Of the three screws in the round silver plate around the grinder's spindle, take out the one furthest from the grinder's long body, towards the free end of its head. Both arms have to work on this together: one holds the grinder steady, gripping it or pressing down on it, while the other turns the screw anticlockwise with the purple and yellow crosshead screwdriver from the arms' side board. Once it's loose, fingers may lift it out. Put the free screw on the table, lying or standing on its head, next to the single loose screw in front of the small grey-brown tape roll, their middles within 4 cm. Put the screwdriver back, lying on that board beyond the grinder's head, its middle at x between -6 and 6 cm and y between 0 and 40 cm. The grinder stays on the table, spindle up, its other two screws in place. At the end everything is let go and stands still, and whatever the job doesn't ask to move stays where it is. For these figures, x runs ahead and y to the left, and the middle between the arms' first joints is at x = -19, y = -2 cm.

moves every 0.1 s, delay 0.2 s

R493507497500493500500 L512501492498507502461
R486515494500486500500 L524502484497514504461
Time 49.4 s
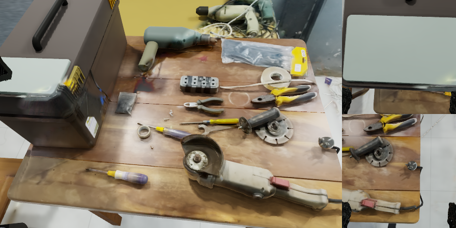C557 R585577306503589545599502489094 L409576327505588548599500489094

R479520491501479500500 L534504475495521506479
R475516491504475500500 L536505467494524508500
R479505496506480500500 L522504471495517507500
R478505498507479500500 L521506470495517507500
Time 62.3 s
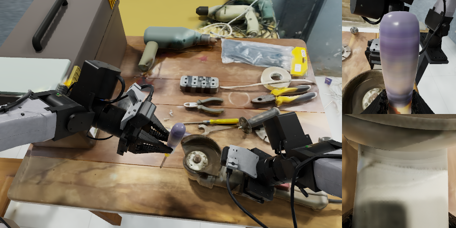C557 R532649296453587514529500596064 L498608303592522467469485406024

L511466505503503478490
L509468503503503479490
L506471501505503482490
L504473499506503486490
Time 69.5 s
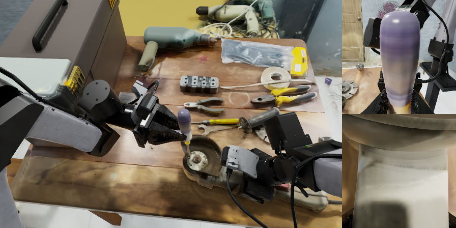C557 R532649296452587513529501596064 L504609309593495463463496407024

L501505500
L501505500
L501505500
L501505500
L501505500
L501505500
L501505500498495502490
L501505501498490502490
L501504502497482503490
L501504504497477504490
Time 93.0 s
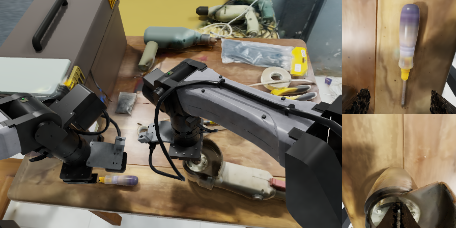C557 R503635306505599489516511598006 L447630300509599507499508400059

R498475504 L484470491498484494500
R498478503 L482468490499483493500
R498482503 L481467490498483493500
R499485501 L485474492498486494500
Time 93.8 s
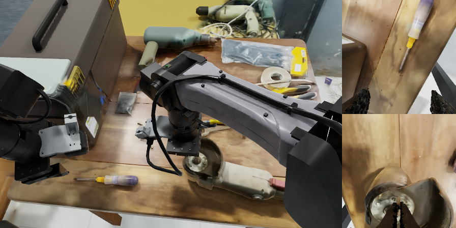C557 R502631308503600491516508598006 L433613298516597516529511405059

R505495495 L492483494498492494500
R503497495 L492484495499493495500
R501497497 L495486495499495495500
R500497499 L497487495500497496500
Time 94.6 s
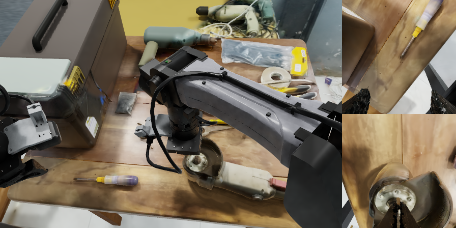C557 R503630307505599489516510598006 L426607296519596520545510411059

R499498501 L500489498500499496500
R499498501 L503491498500501496500
R499498501 L505493499500502497500
R499498501 L505493499500501497500
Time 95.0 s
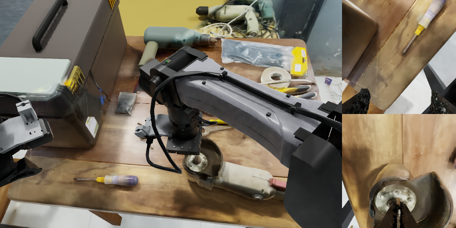C557 R503630307505599489516510598006 L424606296519596521547510412059

R499498501 L504493499
R499498501 L504493499
L504495500
L503497500
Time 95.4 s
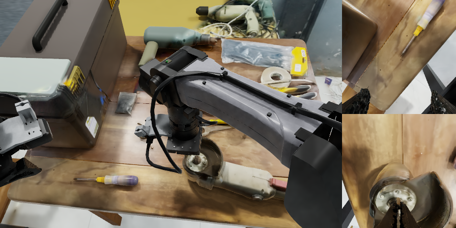C557 R503629307504599489516510598006 L425605296521596521547509412059

hold
hold
hold
hold
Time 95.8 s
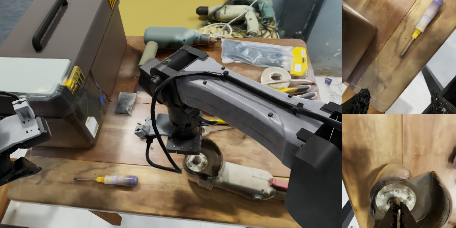C557 R503629307504599489516510598006 L426604295522595521547509412059

hold
R489492504
R479484507
R468486511502501505495
R463503507500503507495
R474519500496504504495
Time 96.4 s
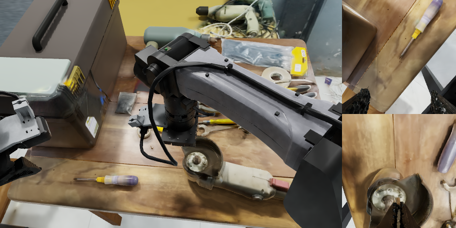C557 R496619312496600498514502599006 L426604295522595521547509412059

R469527506498505507495
R461528515502506513495
R463526514502505512495
R462535514502506513495
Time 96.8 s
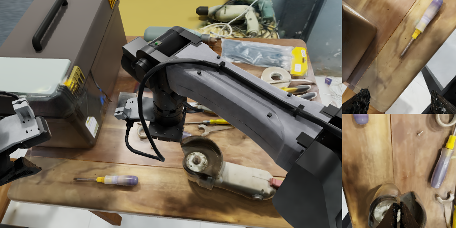C557 R489620313488599499517503599006 L426604295522595521547509412059

R461540515503506515495
R463548514504506516495
R464546515506506518495
R466539515507506519495
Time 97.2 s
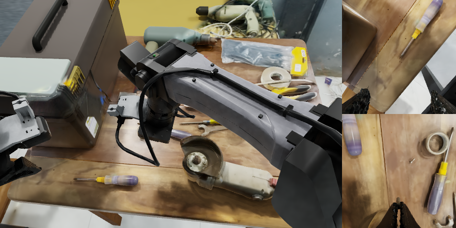C557 R482628316476597502521503598006 L426604295522595521547509412059

R468530515509506520495
R471521514509505519495
R474516513509504517495
R477506511508503514495
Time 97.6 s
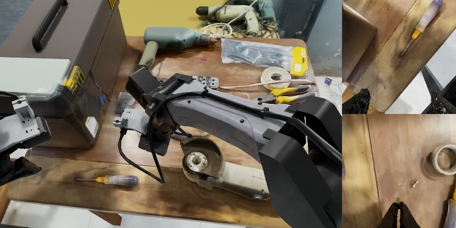C557 R477642317466594506526503597006 L426604295522595521547509412059

R481506509506502511495
R485507506504501508495
R487509504503501506495
R490513502502501504495
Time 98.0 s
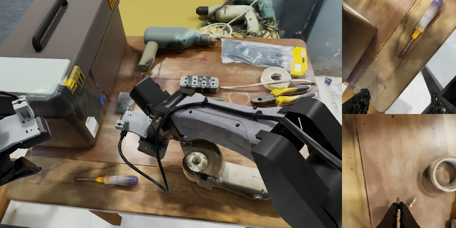C557 R474645320457590512527500596006 L426604295522595521547509412059

R492516500501501503495
R493519499
R494521498
R494522498
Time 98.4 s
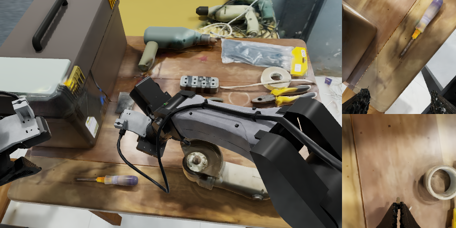C557 R473645321456589514527499596006 L426604295522595521547509412059

R495522497
R495521496
R496521496
R496522495
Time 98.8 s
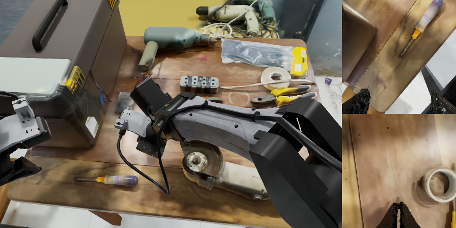C557 R472645322455588515527498596006 L426604295522595521547509412059

R496522495
R496522495
R497520496
R498514498
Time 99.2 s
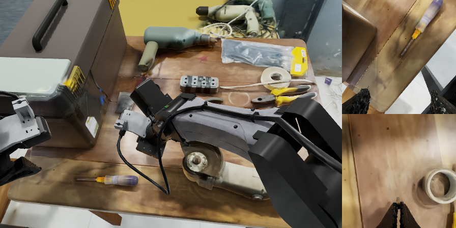C557 R472647321454588515527498596006 L426604295522595521547509412059

R499506500
R499499502
hold
hold
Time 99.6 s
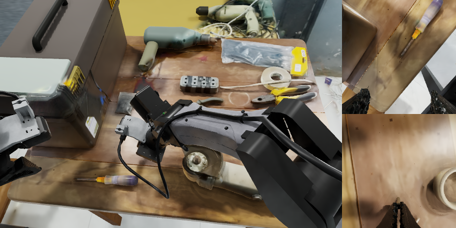C557 R471651321455588514528499596006 L426604295522595521547509412059

hold
R501500499500500500514
R501500499500500500511
R501500500500500500508
hold
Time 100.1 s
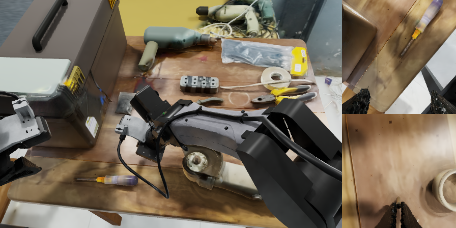C557 R471651320455588514528500596017 L426604295522595521547509412059

hold
hold
hold
hold
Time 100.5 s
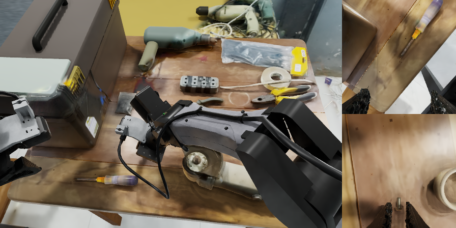C557 R472651320455588513528500596016 L426604295522595521547509412059

R500491500
R501483500
R503470499
R504456498
R508437497
R510422498502500502500
R516420495
R520427491
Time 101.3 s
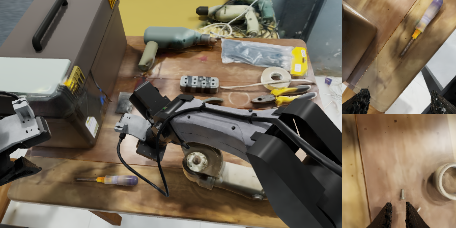C557 R473641319455589512528501596016 L426604295522595521547509412059

R526441489
R528450489
R526457490
R523460491
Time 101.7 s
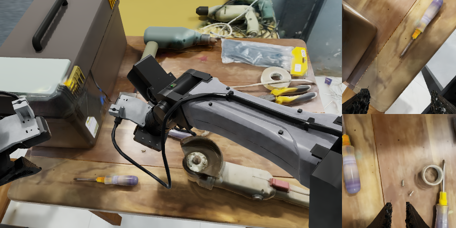C557 R476624317454588513528500596016 L426604295522595521547509412059

R517468494
R512475497
R508480499
R507482501
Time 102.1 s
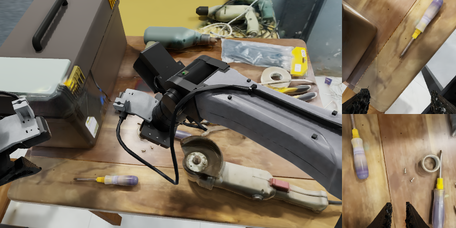C557 R480618314455589512528502596016 L426604295522595521547509412059

R505482502
R503486501
R501493500
hold
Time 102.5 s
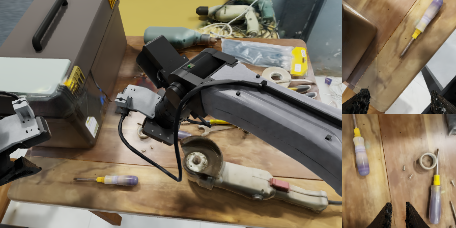C557 R482614315454588513528500596016 L426604295522595521547509412059

R500503500
R499503501
R499503501
R499503501
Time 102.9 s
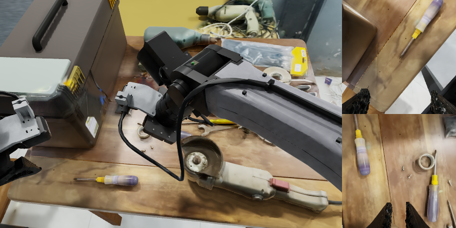C557 R482613314455588513527500596016 L426604295522595521547509412059

R499503501
R499503501
R499503501
R499503501
R499502501
R499502501
R499502501
R499502501
R499502501
R499502501
R499502501
R499502501
R499502501
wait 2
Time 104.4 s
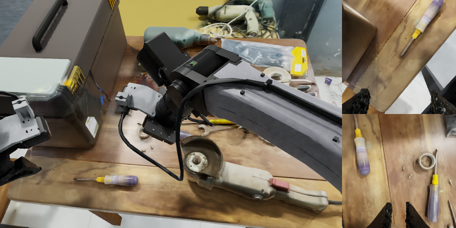C557 R482614315455588512527500596016 L426604295522595521547509412059

done
